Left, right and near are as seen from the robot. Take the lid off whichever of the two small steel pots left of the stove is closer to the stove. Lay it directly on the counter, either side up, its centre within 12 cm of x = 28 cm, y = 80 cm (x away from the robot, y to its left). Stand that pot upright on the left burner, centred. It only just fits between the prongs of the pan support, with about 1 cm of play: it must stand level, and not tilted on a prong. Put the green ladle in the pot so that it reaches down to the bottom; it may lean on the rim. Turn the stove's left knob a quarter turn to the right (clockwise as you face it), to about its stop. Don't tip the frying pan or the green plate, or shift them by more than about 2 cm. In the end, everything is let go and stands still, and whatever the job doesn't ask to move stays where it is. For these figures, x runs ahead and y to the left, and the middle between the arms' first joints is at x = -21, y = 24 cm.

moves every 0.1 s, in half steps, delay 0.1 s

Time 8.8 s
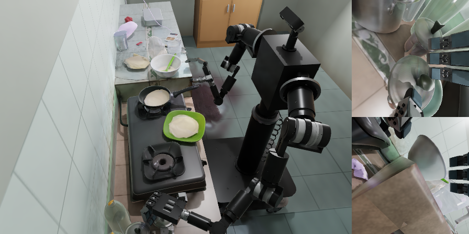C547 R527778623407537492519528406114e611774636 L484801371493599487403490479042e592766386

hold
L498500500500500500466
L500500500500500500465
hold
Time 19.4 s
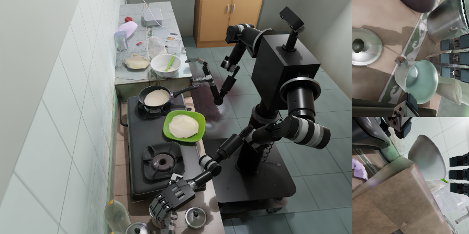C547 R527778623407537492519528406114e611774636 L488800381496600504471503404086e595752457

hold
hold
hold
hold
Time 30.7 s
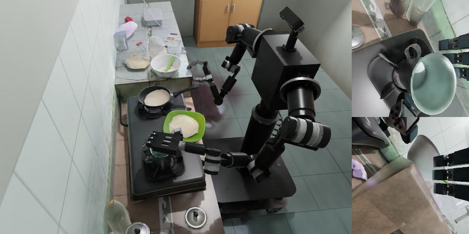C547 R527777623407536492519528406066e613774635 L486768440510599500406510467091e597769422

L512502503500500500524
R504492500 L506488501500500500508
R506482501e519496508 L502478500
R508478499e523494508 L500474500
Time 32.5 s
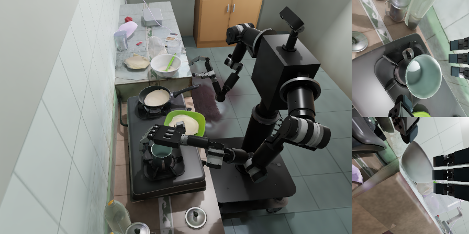C547 R531769623407536492519528406066e618772640 L488757440508600494405506470114e592767421

L510502501475522514500e506510460
L514502505470526517500e509510453
L519504508466530519500e511510445
L523504510462534520500e510508439
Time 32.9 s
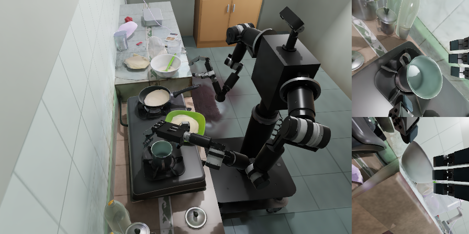C547 R531769623407536492519528406066e618772640 L491758441492596472401489490114e593768412

L525504512459538524500e511504433
L530508517459542526500e515502427
L536510522461544526500e514498421
L544510526461548526500e514492421
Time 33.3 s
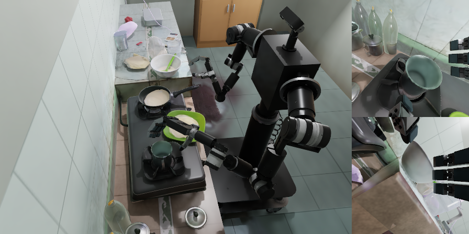C547 R531769623407536492519528406066e618772640 L497759444462578451408472526114e596769397

L550514527463550527500e512488419
L555516534467552525500e514482419
L565520535470552523500e512476419
L569518531474552524500e512472421
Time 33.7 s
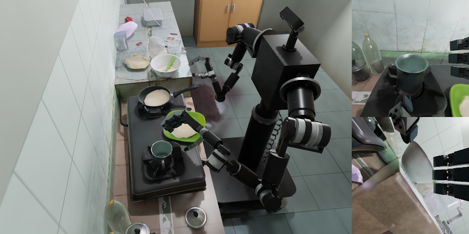C547 R531769623407536492519528406066e618772640 L508762451429554454432467566114e599765380

L575520532478552522500e511468425
L581522530482552518500e511464429
L584520526486550515500e507462432
L584518522491544511500e506460438
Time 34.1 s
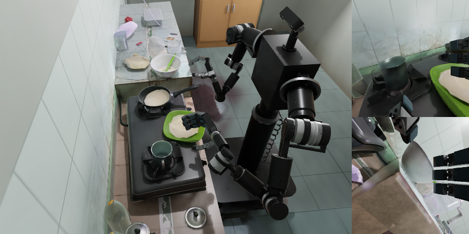C547 R531769623407536492519528406066e618772640 L524765458409536480468470590114e601758365

L583514518493542509500e505458444
L577508514497538508500e503460450
L571506509499532506500e504462456
L562506506500528504500e502466464
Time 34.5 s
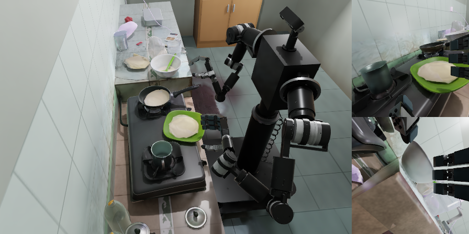C547 R531769623407536492519528406066e618772640 L541767461404529506497471596114e602750354

L552504503502524502500e501470470
L544500502502518502500e502474476
L532500501502512500500e502482484
L516502500500506500500e501490490
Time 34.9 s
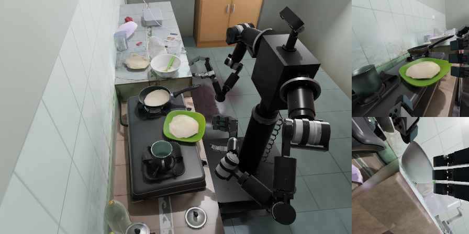C547 R531769623407536492519528406066e618772640 L550767462406526520511470595114e602745349

L506502499e500496496
hold
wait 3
R497496508e497498508
R488486525498498502500e491494529
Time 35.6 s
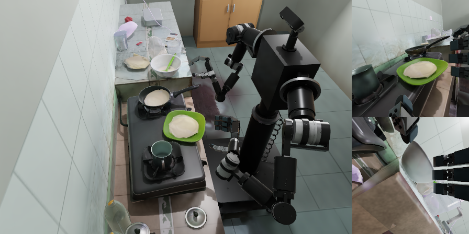C547 R530768624407536492519528406066e618771643 L551768462406527520512470595114e602744348

R477470546496496502500e483486555
R470456563494494501500e478474580
R465446573494490501500e470462598
R461442573492486497500e465446609
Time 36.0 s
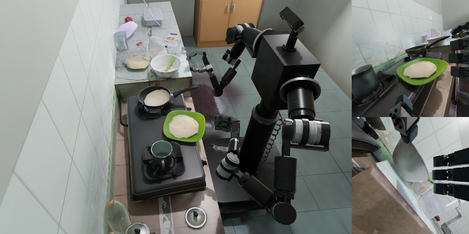C547 R524760636407535486523524406066e613765657 L551768462406527520512470595114e602744348

R458438564493482491500e463430613
R457440552495480485500e461418611
R462446536494478481500e460406603
R470458523496478478500e463400591
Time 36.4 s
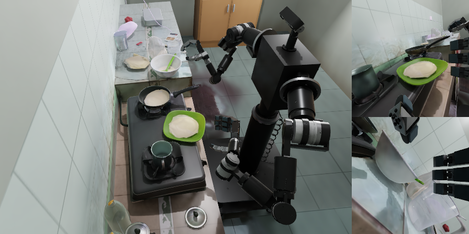C547 R516747647414542470539515409066e606750679 L551768462406527520512470595114e603744348

R477468514501478474500e466396579
R483478508503482472500e472400564
R492486501503486474500e475414546
R496492498502488480500e483434530
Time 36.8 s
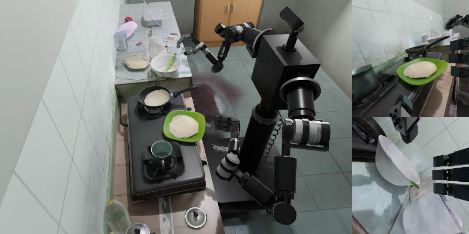C547 R512742649429558459553506416065e600731692 L551768462406527520512470595114e603744348

R498498500501494488500e490460517
Re495486506
hold
hold
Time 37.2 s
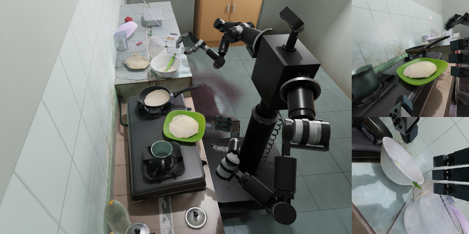C547 R512742648434562458556504417065e598724696 L551768462406527520512470595114e603744348

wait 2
R498500502502498500500e500494502
R492502503509496495500e495476508
R483506508515494489500e490454515
R475508514522490484500e486432519
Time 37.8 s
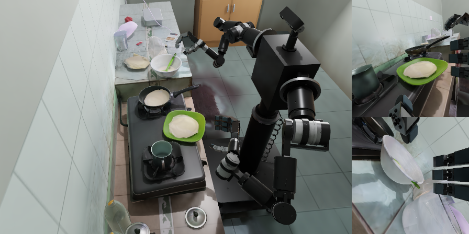C547 R510742649437567460558506419065e596718697 L551768462406527520512470595114e603744348

R468512515530486479500e480412520
R464516517535484475500e472394515
R462514522537484473500e467382507
R460512520541482472500e456370496
